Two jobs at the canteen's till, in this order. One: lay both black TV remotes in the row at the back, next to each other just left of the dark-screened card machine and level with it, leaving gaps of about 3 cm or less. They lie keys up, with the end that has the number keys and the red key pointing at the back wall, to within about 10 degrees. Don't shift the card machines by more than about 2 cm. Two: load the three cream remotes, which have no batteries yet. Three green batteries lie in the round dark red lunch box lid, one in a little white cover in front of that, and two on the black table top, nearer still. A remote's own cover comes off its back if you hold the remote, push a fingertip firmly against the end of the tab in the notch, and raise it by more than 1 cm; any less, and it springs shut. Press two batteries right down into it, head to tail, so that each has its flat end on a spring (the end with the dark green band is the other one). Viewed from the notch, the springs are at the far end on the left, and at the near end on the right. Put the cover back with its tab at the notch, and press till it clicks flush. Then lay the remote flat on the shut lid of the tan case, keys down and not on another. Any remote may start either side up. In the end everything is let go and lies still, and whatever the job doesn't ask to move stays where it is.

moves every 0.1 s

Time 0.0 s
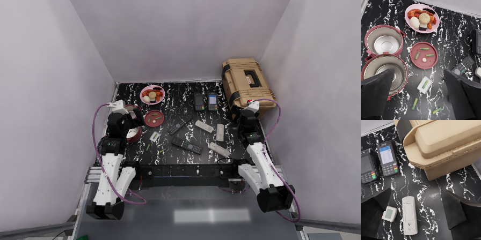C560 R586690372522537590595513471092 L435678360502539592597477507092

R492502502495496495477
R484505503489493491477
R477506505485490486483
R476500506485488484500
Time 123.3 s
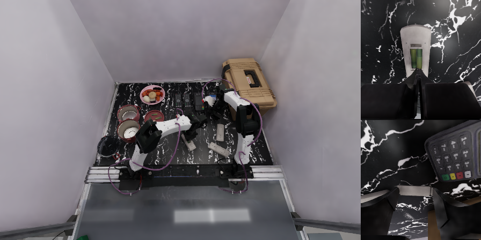C560 R566733395481598509545500589061 L513729346492598518589499545000

hold
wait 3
L500503499
L500506499
L501508500
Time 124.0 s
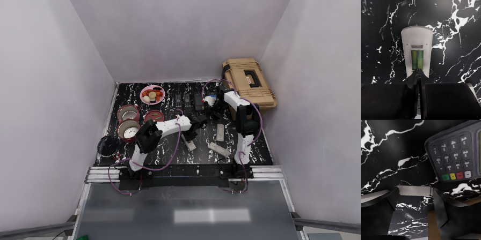C560 R566733395481598509545500589061 L513731346491598518589500545000

L502509500
L502506500
L502505500
L502504500
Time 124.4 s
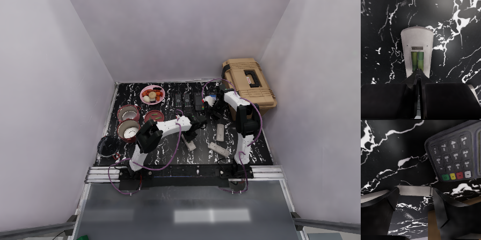C560 R566733395481598509545500589061 L513732346491598518589500545000

L502504500
L499512499499501501500
L497520498498500503500
L497519498498500503500
L495524498497500504500
L494529497497500505500
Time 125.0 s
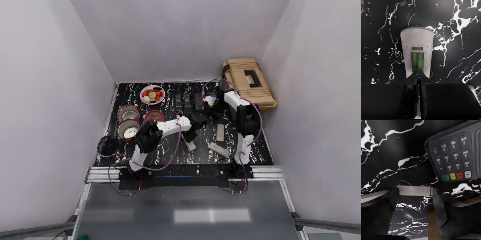C560 R566733395481598509545500589061 L513732346491598518589500545000

L493533496496500506500
L493532496496500506500
L492531496496500507500
L491534496496500507500
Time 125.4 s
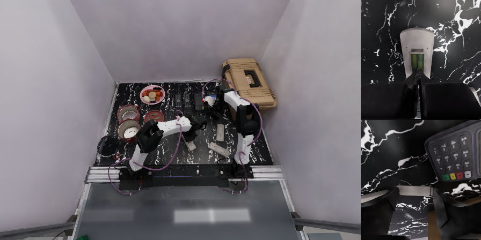C560 R566733395481598509545500589061 L513733346491598518589500545000

L490537496496500508500
L489539495495500509500
L489542495495500509500
L488543495495500509500
L488542495495500509500
L489541495495500509500
L490540495496500508500
L489540495496500509500
L489539495496500508500
L489540496496500508500
L489540495496500509500
L490540496496500508500
L492525497497500506500
L494510497498500504500
L496498498498500503500
L498485498499500501500
L499476499
L499468499
L501470500
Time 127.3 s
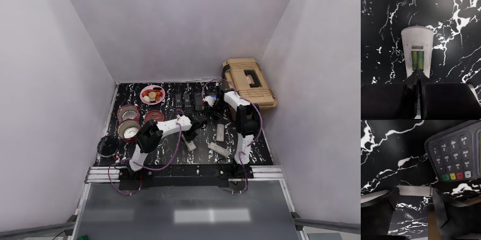C560 R566733395481598509545500589061 L513730346490598518589501545000

L499477499
R500494500 L486474501497506501500
R500489500 L477466505496512501500
R500487500 L477463506496514500500
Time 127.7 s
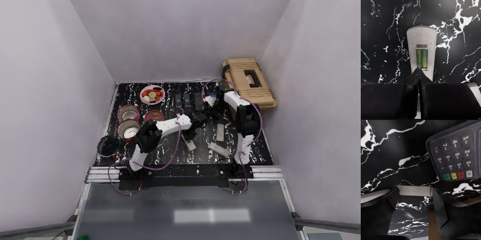C560 R566732394482598509545501589061 L510728346487598516591505541000

R499482502 L470460511495517499500
R499479503 L465460511494520497500
R499480502 L467465509494519497500
R490475493501495500500 L465470507494520497500
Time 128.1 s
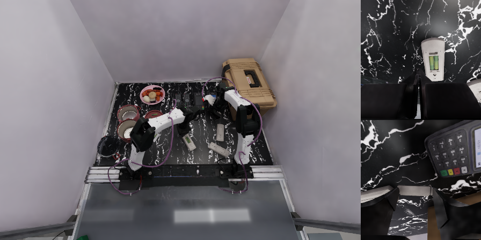C560 R566729395482598508545501589061 L501721352489598514595506530000

R482470484501490499500 L463477504493521498500
R474463479501485499500 L461482502492521499500
R466463475502482499500 L461483504493521498500
R463468472502481499500 L461483505493521498500
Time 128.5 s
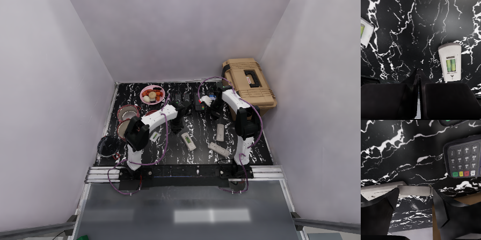C560 R559723389482598505534501594061 L490720355490599509599509515000

R464475470501482499500 L462483505494522497500
R477484476500487499500 L474483502495518496500
R478489473499487498500 L474485502495518496500
R477493470499486498500 L473486503495519496500
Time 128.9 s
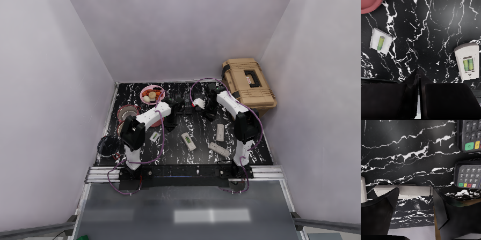C560 R550718383481598504521500598061 L482719358490599506600509502000

R471493466499484498500 L466487505495520496500
R476492473500487499500 L473487503496516496500
R475491473500487500500 L474487503496516495500
R476493472499487500500 L474488504497518495500
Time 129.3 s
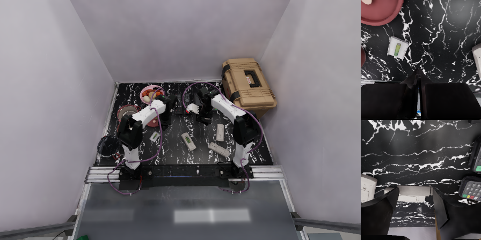C560 R541717375482598500507501600061 L473719361491600503599510489000

R472495467499485499500 L469490505496520494500
R476495472499487500500 L474489504497515495500
R475496471499486500500 L476491505498517494500
R476496472499487500500 L477493506498518494500
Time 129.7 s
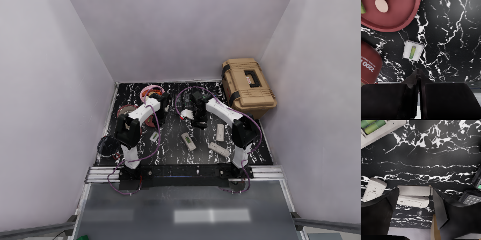C560 R532717367483598497493502600061 L463720363491600498596508475000

R471497468499485501500 L472495507497520493500
R476497472499487501500 L477493507498515494500
R475499471499486501500 L481499507498516493500
R475500472499487502500 L484506506498518493500
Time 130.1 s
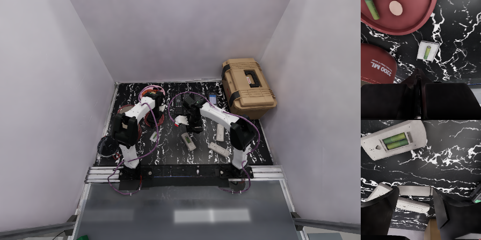C560 R524717360484598494480503598061 L455721365492600496593506465000

R470502468498485502500 L482513507497520493500
R475502474498487502500 L486510507498515493500
R475508476498487503500 L494505506499511494500
R479513481498488503500 L502501504500508494500
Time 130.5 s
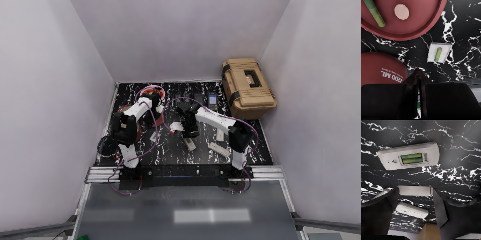C560 R516718352484598491468503595061 L449724366493600494588503453000

R480517483498489502500 L504499502500506494500
R480519482498489502500 L504498501500504495500
R480519483498489502500 L504498500500503495500
R487516488497492501500 L503497500500502496500
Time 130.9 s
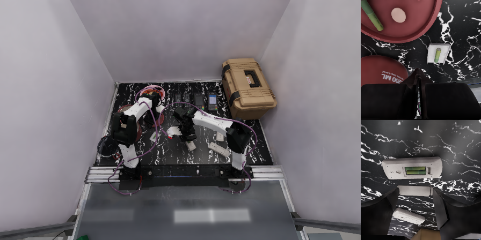C560 R512721348484598490459503591061 L450725367495600494586501449000

R491515493498495501500 L502497501500501497500
R494516495498497501500 L501497501
R496517495498498501500 L500497501
R496517495498498500500 L500497501
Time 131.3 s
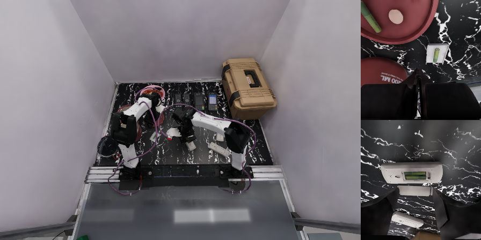C560 R511724347483598490457502590061 L450725367498600493586498449000

R496517495498498500500 L500497501
R495517495498498500500 L500497501
R497515495498498500500 L500497502
R497512495498498500500 L500497502
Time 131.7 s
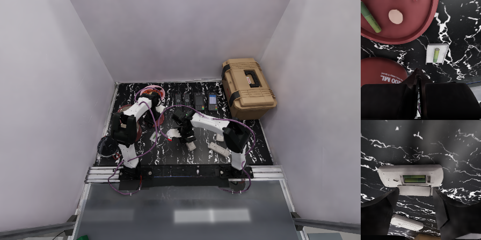C560 R511727348483598490457502590061 L450725367498600493586498449000

R497509495498498500500 L500497502
R497508494498498500500 L500497502
R497508494497498500500 L500498502
R498507494497498500500 L500497502
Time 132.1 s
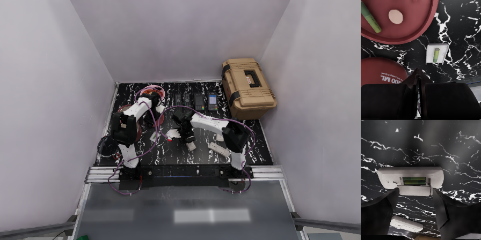C560 R510728347483598489457503590061 L450725367498600493586498449000

R498505496 L500498502
R499502497 L500498502
L500498502
hold
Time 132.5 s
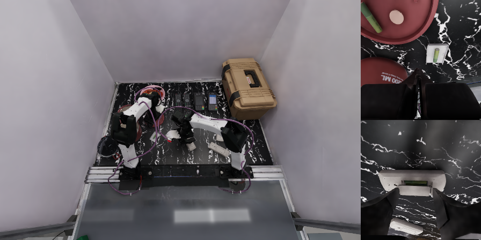C560 R510729346483598487456504590061 L450724367498600494586499449000

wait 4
R501500501
R501501501
R501502501
R500503501
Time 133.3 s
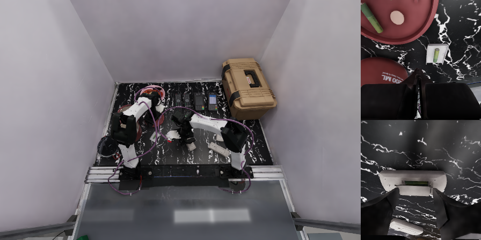C560 R510729346483598487455505589061 L450724367498600494586499449000

R500503502
R500504502
R500504502
R500505502
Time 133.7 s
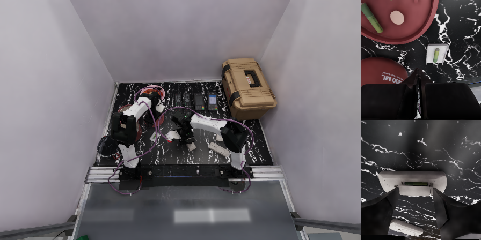C560 R510730346483598487455504589061 L450724367498600494586499449000

R500505502
R500506502
R500506502
R500506502
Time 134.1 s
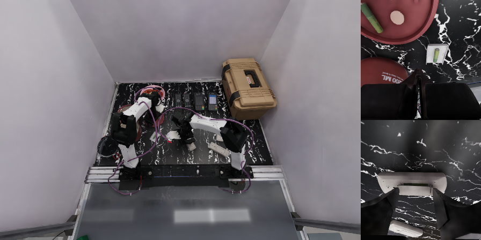C560 R510731346483598487455504589061 L450724367498600494586499449000

R500507502
R500507502
R501507502
R501506501
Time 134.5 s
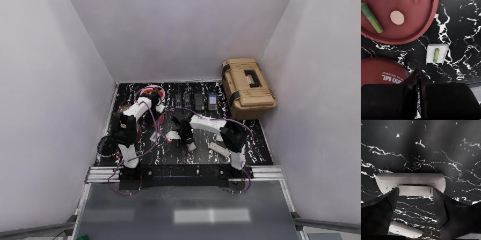C560 R509731346482598487455503589061 L450724367498600494586499449000

R502506501
R502506501
R502506501
R502505501
R501502500
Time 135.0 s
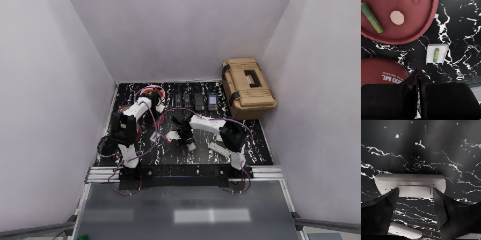C560 R509732346483598487455504589061 L450724367498600494586499449000

R501502500
R501502500
R501502500
R501502500500500499514
R501502500500500499512
R501502500500500499509
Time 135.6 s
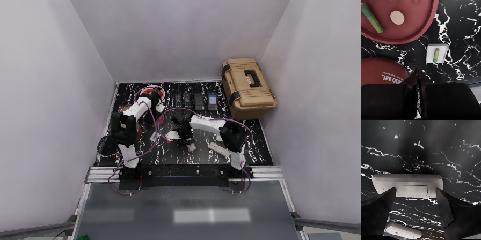C560 R509732347482598488455503589072 L450724367498600494586499449000

R502502499
R502502499
R503502499
R503490499502500500500
R504478498504501501500
R504478498504501501500
R504479499504501501500
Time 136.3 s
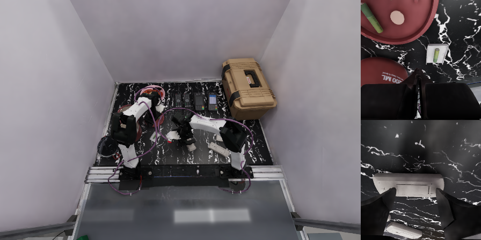C560 R509732347482598487455503589072 L450724367498600494586499449000

R503479500504501501500
R502481500504501501500
R502481500504501501500
R501481501504501502500
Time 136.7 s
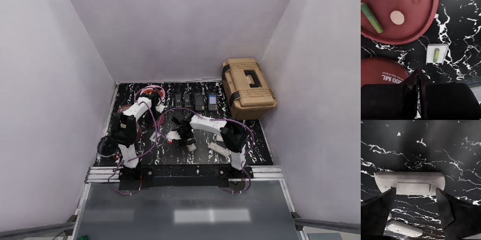C560 R510731346483598488455503589072 L450724367498600494586499449000

R500483501504501502500
R500488501503501501500
R500495501
hold
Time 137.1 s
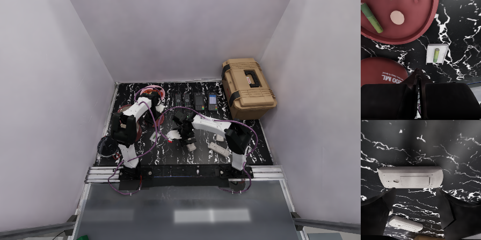C560 R510726346482598491455500589072 L450724367498600494586499449000

R499501502
R498501502
R497501502
R497501502
R497501502
R498501502
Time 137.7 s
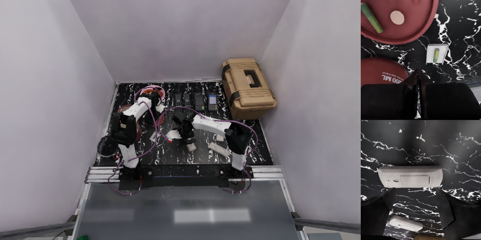C560 R510726346481598492456499590072 L450724367498600494586499449000

R499502501
R500503500
R500503500
R500503500
R499502500
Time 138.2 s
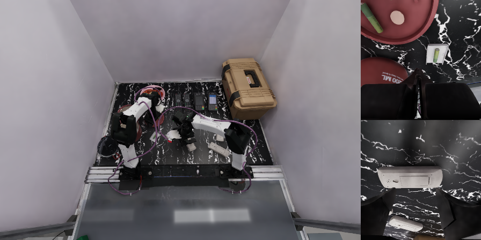C560 R510727346482598491456500590072 L450724367498600494586499449000

hold
hold
hold
hold
R499500501500500501460
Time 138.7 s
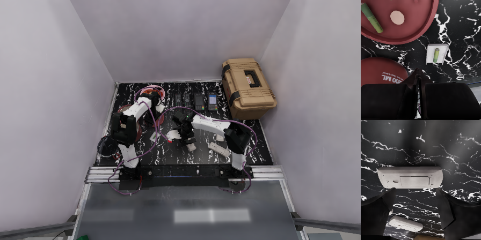C560 R510727346482598491456500590066 L450724367498600494586499449000

R499500501500500501460
R499500500500500501464
R500500500500500501490
R500500500500500501494
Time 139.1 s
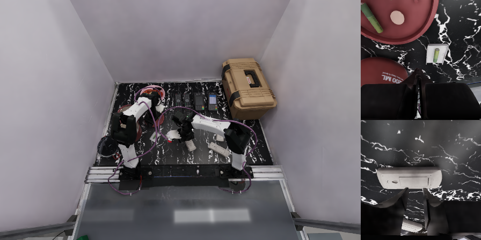C560 R510727347481598492456499590025 L450724367498600494586499449000

hold
hold
R501500498
R501504497
R501507496
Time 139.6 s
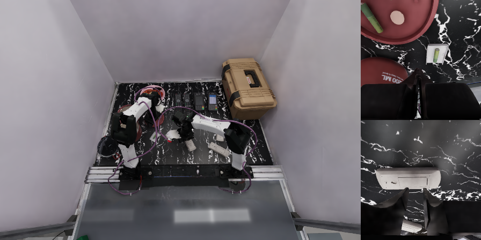C560 R509727347481598492456499590025 L450724367498600494586499449000

R502511496
R502513496
R501513496
R500513496
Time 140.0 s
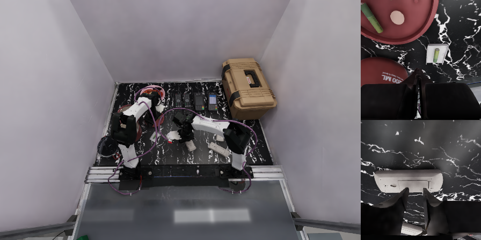C560 R510730347481598492456498590025 L450724367498600494586499449000

R500511496
R500509496
R500506496
R501506496
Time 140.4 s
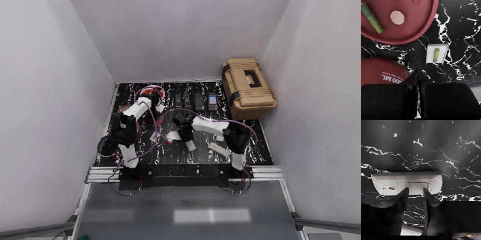C560 R509731347480598493456497590025 L450724367498600494586499449000

R506511493496500496500
R509514490495500495500
R511517489494500494500
R510513490495500494500
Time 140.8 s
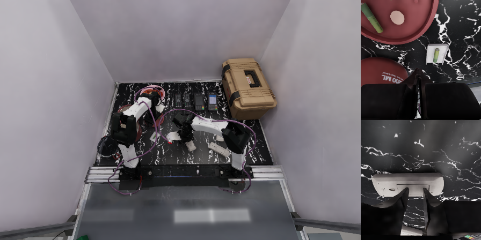C560 R510732346480598492456498590025 L450724367498600494586499449000

R512515488495500494500
R513517487494500493500
R515519486493500492500
R517521485492500491500
R518523483492500490500
R519524483492500490500
R519523483492500490500
R519523483492500490500
R519523483492500490500
R519523483492500490500
R519523483492500490500
R519523483492500490500
R519523483492500490500
R519523483492500490500
R519523483492500490500
R519523483492500490500
R514512487494500493500
R509500492496500495500
R505489496498500498500
R499478501500500500500
R498468501
R496459503
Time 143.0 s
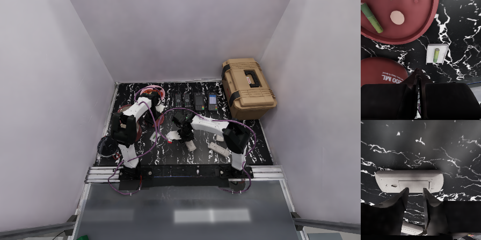C560 R510729346482598491456500590025 L450724367498600494586499449000

R499467501
R503477498
R506485496503507501540
R505486498506514503540
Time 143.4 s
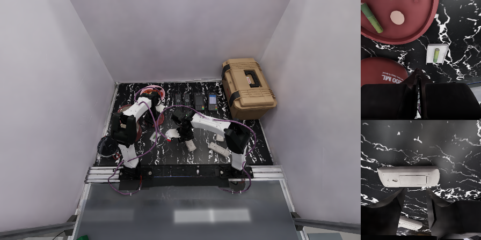C560 R509724347481598492458500591050 L450724367498600494586499449000

R504486499509521505532
R503488501512524506506
R501490504513526507500
R500492506513527508500
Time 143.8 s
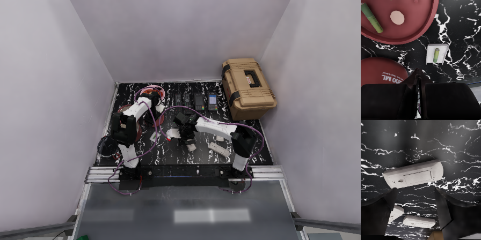C560 R511723344477597503476492597068 L450724367498600494586499449000

R499491508513528510500
R498491510513529511500
R498490510513528512500
R497490510513528513500
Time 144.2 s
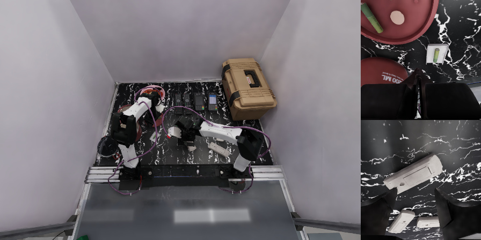C560 R511723344474595515498484599068 L450724367498600494586499449000

R497490510513528514500
R497489510513528515500
R496489511513528517500
R496488511514527518500
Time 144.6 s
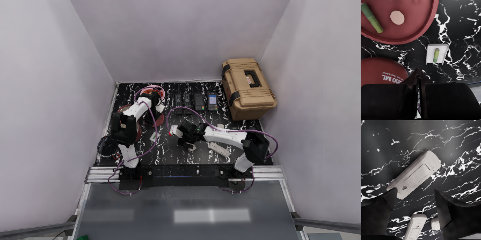C560 R512724344469590530526477594068 L450724367498600494586499449000

R496488512514527519500
R495487512513527519500
R495486513513527520500
R495486514513526521500
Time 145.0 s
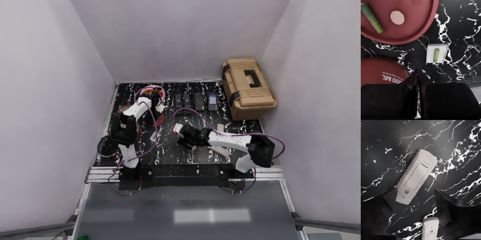C560 R513724343466583544548476584068 L450724367498600494586499449000

R496487513513526522500
R496486513513525523500
R495484513513525525500
R495483513513525526500
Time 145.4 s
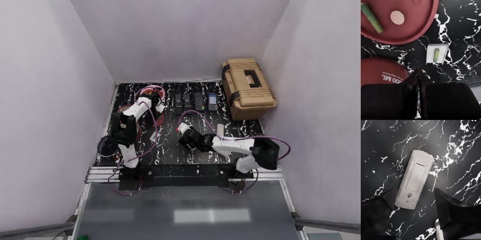C560 R513725343463574556567480571068 L450724367498600494586499449000

R495482514513524527500
R495482514513524527500
R495482514513523528500
R495482514512523528500
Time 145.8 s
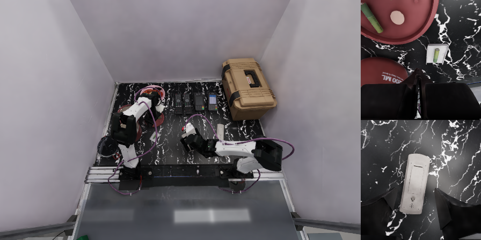C560 R513726343461563567581490557068 L450724367498600494586499449000

R495485513511518523500
R495486514509514517500
R495489513508510512500
R497493511506507508500
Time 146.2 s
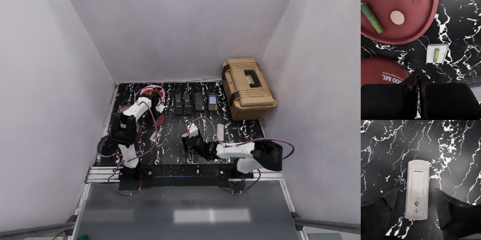C560 R512725345459555573587499549068 L450724367498600494586499449000

R499499509505506505500
R501503508505505503500
R501501508505505503500
R502498508505505503500
